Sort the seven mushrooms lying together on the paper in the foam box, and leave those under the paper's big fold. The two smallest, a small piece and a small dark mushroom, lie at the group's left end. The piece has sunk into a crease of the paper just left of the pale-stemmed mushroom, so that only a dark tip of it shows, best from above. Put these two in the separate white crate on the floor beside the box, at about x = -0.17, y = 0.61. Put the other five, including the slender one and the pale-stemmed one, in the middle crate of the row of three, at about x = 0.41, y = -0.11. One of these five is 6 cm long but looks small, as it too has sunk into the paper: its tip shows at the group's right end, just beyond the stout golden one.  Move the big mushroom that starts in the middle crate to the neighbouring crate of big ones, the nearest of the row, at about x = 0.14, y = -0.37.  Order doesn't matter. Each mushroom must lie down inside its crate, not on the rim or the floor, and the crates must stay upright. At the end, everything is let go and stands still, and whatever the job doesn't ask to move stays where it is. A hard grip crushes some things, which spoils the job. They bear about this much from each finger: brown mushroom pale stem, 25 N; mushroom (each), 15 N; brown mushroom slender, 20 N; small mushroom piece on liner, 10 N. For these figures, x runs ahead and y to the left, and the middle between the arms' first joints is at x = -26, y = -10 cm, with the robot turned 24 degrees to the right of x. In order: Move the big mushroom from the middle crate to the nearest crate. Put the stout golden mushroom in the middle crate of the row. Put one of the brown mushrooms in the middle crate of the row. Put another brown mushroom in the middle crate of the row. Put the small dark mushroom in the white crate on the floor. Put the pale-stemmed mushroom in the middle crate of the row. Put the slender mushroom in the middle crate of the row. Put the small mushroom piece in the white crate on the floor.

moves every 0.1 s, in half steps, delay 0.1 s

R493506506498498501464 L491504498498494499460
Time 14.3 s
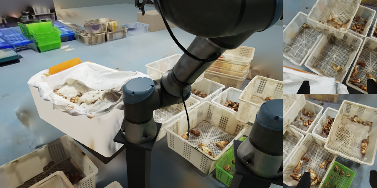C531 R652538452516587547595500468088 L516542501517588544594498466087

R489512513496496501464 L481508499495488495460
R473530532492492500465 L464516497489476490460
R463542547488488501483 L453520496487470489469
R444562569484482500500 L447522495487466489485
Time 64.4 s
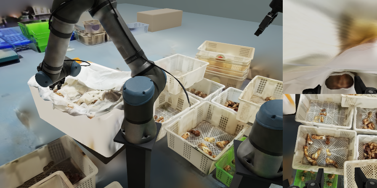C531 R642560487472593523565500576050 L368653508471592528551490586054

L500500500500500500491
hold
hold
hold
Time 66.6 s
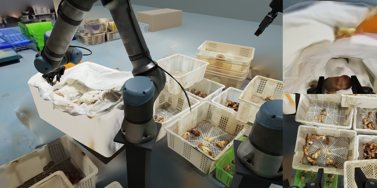C531 R642560487472593523565500576050 L374634502472592528551490586044

L505490495499498498500
L509480487497498497500
L521460470494494493500
L528448457494492491500
L531426436493486487500
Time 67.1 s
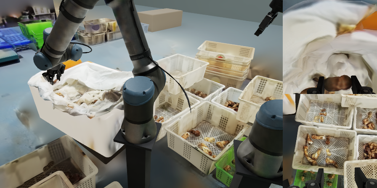C531 R642560487472593523565500576050 L377630499474593525549490587044

L527416423490484486500
L511410402489480482500
L498412391489478480500
L480426377489474480500
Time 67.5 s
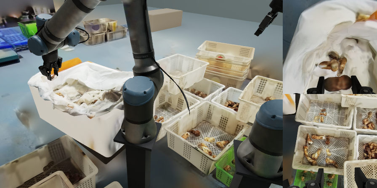C531 R642560487472593523565500576050 L381616484482597517538491592044

L472438371489474480500
L461466366489472482500
L456482363489472482500
L453514370488470485500
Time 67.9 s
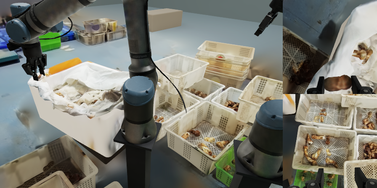C531 R642560487472593523565500576050 L376606460492599507521494598044

L454534373488468485500
L460566388489466488500
L467582397489466490500
L473606412488466493500
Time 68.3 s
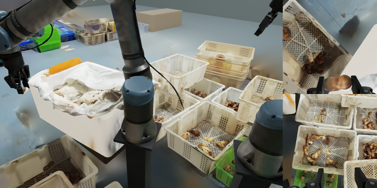C531 R642560487472593523565500576050 L368613437500600499500501600044

L478618417488464493500
L483630426488464493500
L486632429488464495500
L490616445489470497500
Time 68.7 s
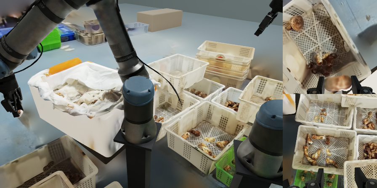C531 R642560487472593523565500576050 L364635423506600492478509597044

L492600454489474499500
L494566470493484498500
L496546478495488497500
L497518490
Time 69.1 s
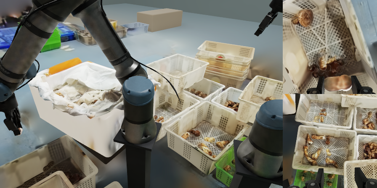C531 R642560487472593523565500576050 L362652415509599488464515592044

L499508496
hold
hold
L498510494498498501500
L497522490498496501500
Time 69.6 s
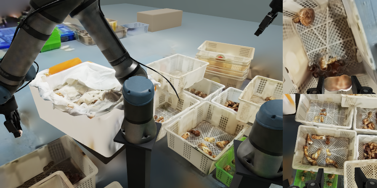C531 R642560487472593523565500576050 L362653414509599487462516591044

L496552478494488500500
L496574470492482500500
L495608458487474499500
L493624450487472499500
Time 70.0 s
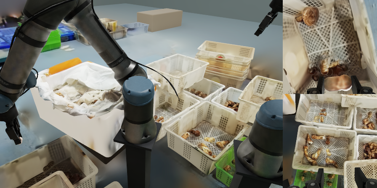C531 R642560487472593523565500576050 L361666409511598483453520586044

L494640446485468500500
L494640444484468500500
L496644445484470500500
L496644447484472500500
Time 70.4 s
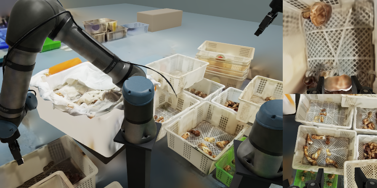C531 R642560487472593523565500576050 L360688400514596477439527575044

L501642448484474500500
L503640448484476500500
L507638448487480499500
L510638452490484501500
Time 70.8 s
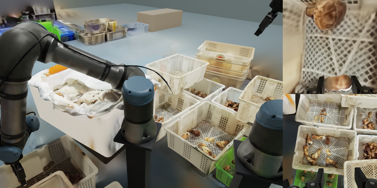C531 R642560487472593523565500576050 L360714391518594470428534561044

L514620459494490500500
L518602464496494501500
L514566476
L510546483
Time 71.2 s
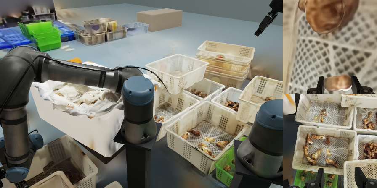C531 R642560487472593523565500576050 L362735384520592467424536555044

L504520493499502498511
L503510495499500498511
L502500499500500500510
hold
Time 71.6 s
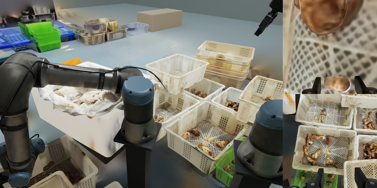C531 R642560487472593523565500576050 L363739382520592467424536555055

hold
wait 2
L499490504
L500480506502500501500
L501450518505502503500
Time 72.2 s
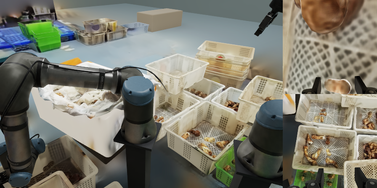C531 R642560487472593523565500576050 L364738382520592468424536555055

L501428527508502506500
L501394537510502508500
L503376543513502509500
L504360548515502509500
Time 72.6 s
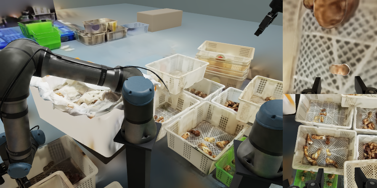C531 R642560487472593523565500576050 L364724387517595472424530557055

L505360550515502509500
L505360552513502509500
L505360552511502510500
L505360552511502510500
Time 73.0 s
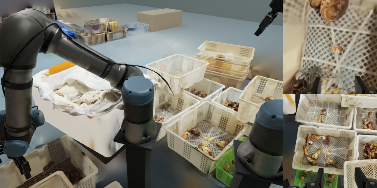C531 R642560487472593523565500576050 L365699396511597481423521560055

L507362552511502510500
L508362554509502510500
L510362555507502511500
L511362559507502511500
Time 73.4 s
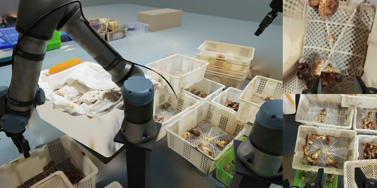C531 R642560487472593523565500576050 L367670407505599487423512562055

L511364559507502511500
L512364561505502511500
L514364562505502511500
L517366566503502512491
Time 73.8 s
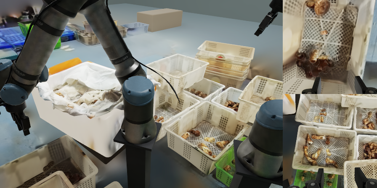C531 R642560487472593523565500576050 L369648417499600491423505563055

L518370570505502513491
L522374577504502514491
L523380581504502515500
L530396591502502516500
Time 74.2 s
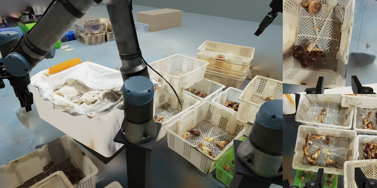C531 R642560487472593523565500576050 L373625429491599493423497564046

L532408597505502517500
L542438611505500517500
L547458618505500519500
L552488629504498522500
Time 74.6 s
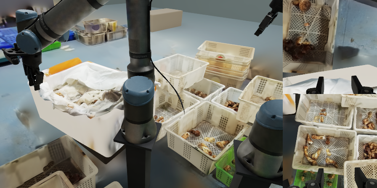C531 R642560487472593523565500576050 L379610448480598496425487564046

L553502631504498524500
L549530632504496524500
L544546629506496523500
L529570610506498521500
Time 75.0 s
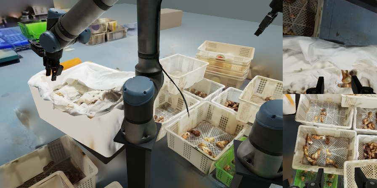C531 R642560487472593523565500576050 L388611472465594498427474563046

L516580593505498517500
L494586555501498512500
L480582532500498506500
L477562508
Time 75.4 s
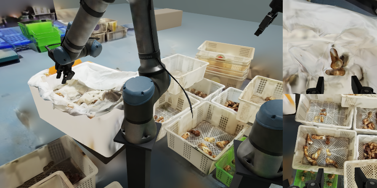C531 R642560487472593523565500576050 L389627488455589500429464561046

L483542505
L492518500
L496508499
hold
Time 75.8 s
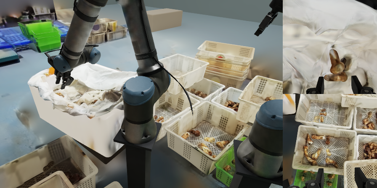C531 R642560487472593523565500576050 L386632488455589500429465561046

hold
L496510501
L492518500
L482538501500504500500
L475550500
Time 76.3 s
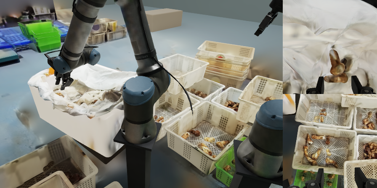C531 R642560487472593523565500576050 L385634488455589500429465561046

L471558499
L473556501
L477546500
L482538501
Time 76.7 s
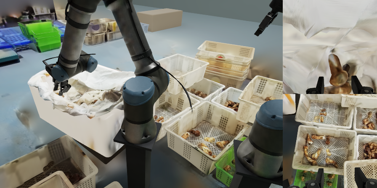C531 R642560487472593523565500576050 L380645488455589500430465562046

L487524499
L490520501
L494510502500500500487
L496506501500500500487
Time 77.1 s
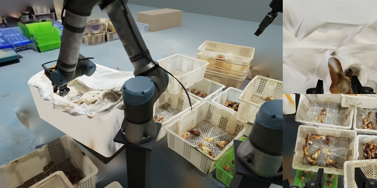C531 R642560487472593523565500576050 L378649488455589500430465562045

L500500500500500500488
hold
hold
hold
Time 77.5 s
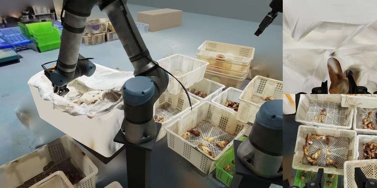C531 R642560487472593523565500576050 L378649488455589500430465562033

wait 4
L502494499
L504486499
L508474500
L513466501
L525448502
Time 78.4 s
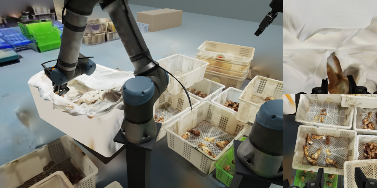C531 R642560487472593523565500576050 L379645488455589500430465562033

L533434502
L535430501
L533434502
L525452502
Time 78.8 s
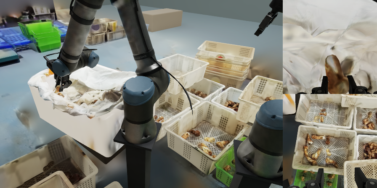C531 R642560487472593523565500576050 L386634488455589500430465562033

L517466502
L506486500
L502492499
hold
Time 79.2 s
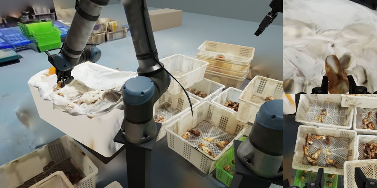C531 R642560487472593523565500576050 L388630488455589500430465562033

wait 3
L508492500498502499500
L518484499
L541462500498506494500
L560446501499508490500
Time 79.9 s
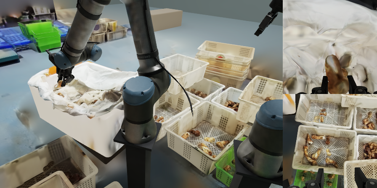C531 R642560487472593523565500576050 L390628488456590500430466563033

L589432516498510486500
L605430530496508486500
L618434554497508488500
L618442564497508490500
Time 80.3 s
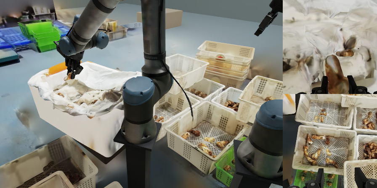C531 R642560487472593523565500576050 L406616491464593500431473567033

L619458576498508492500
L618466581498506492500
L620476586497506495500
L620482588497506495500
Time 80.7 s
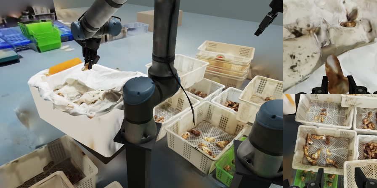C531 R642560487472593523565500576050 L429609505469595500433478571033

L621492590497508497500
L621498592497508497500
L623506592496506499500
L623510592496506501500
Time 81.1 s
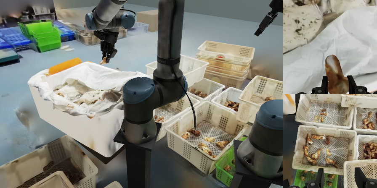C531 R642560487472593523565500576050 L451607521471596500436481574033

L620520588496506501500
L620528586497506503500
L613546578497504503500
L608558571497504503500
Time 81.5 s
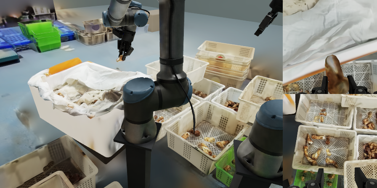C531 R642560487472593523565500576050 L473610537470595499439482577033

L598580559499502502500
L592594550501502504500
L586616537503500503500
L581624533503498505500
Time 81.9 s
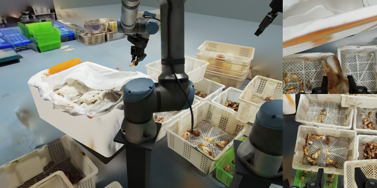C531 R642560487472593523565500576050 L492625548468595499441481578033

L577634525503498505500
L574636522504498507500
L571638519506498507500
L569640517506496507500
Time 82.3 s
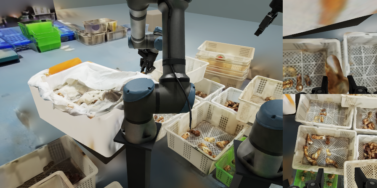C531 R642560487472593523565500576050 L506649553464593501441476577033

L566640516506498509500
L564640514506498509500
L563638510509498510500
L558638510508498508500
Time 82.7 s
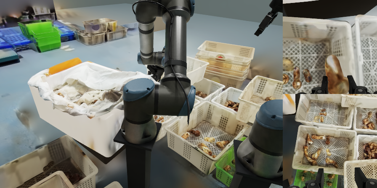C531 R642560487472593523565500576050 L519677556459591505441469574033

L556640508511498510500
L553644507512498507500
L551646505513498509500
L549646506512500507500
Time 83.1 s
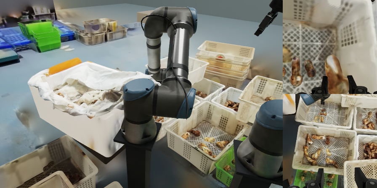C531 R642560487472593523565500576050 L528699557454588511442461571033

L545644507511498510500
L544642509508498508500
L536624511504498507500
L530608511502498506500
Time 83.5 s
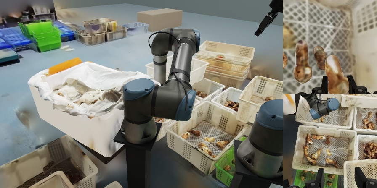C531 R642560487472593523565500576050 L537725559449585516443453568033

L520574505
L513552503
L504522499501500502511
L501512498501500502511
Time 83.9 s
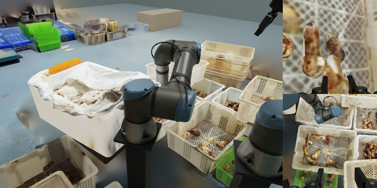C531 R642560487472593523565500576050 L540737561447583516444452567033

L499504496501500502510
L499506498
L499504498
hold
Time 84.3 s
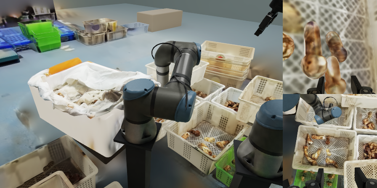C531 R642560487472593523565500576050 L540738561447583516444451567044

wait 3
L498490499498502499500
L493480496
L484448496495506497500
L477424498495510497500
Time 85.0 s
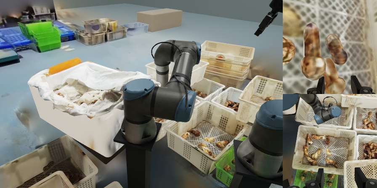C531 R642560487472593523565500576050 L539735559447584516445453569044

L466392497491514496500
L460376496488516495500
L452362500484518494500
L451362501481518492500
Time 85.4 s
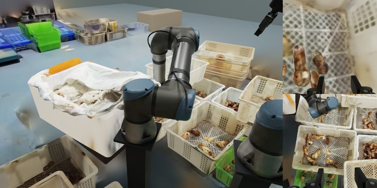C531 R642560487472593523565500576050 L533718558450586514450458576044

L447362502478518493500
L445362502478516493500
L441364503479518491500
L439364504480518489500
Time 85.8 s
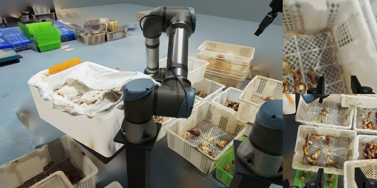C531 R642560487472593523565500576050 L523693558455589507458472586044

L434368501482518488500
L434368499482518488500
L428370494484520488500
L426368493486522487500
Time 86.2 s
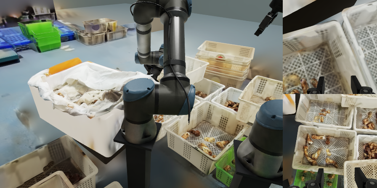C531 R642560487472593523565500576050 L511670557463593501467486593044

L421370490488522487500
L421370490488522487500
L418372486488522487491
L418372486491522488491
